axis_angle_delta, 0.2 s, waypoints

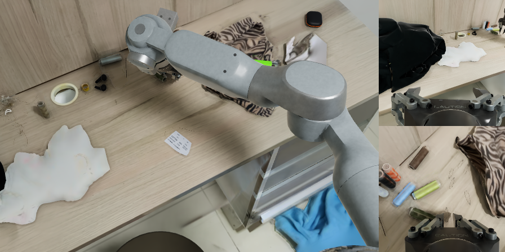R 724 -201 19, 23 -29 -93, -78 -63 0, 18. L 296 440 204, 74 -33 -59, -40 -92 2, 101. Camera 85 102 977, 44 -24 -87, -48 -88 0

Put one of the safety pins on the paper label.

right position: 0.0 0.1 -0.5; rotation: -0.69 0.30 0.65 0.1; gripper: 1.9
